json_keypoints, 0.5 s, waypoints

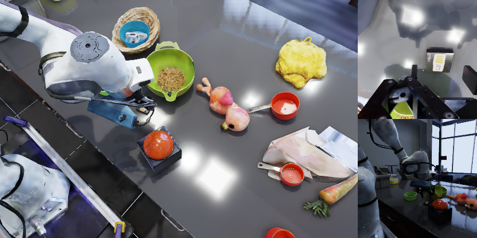R 388 -78 65, 23 3 -97, -23 97 -2, 66. Camera 172 -426 723, 34 29 -89, 63 -77 -1
{"arm": {"points": [360.4, -81.3, 181.2, 397.9, -119.4, 65.6, 378.3, -36.0, 63.5]}}

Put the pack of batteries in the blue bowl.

{"arm": {"points": [374.7, -75.6, 127.4, 412.6, -111.1, 10.9, 392.8, -27.1, 10.8]}}
